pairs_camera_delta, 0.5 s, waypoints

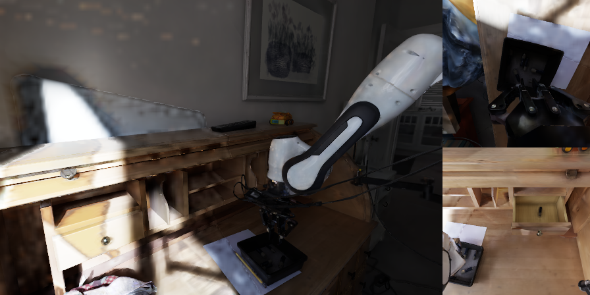R 181 302 718, -2 98 21, -66 -17 73, 24. Camera 539, 0 -98 -21

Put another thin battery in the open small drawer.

position x=-10 y=+5 z=-5 rotation rx=-0.1 ry=+13.4 rz=+1.9 grip=+1
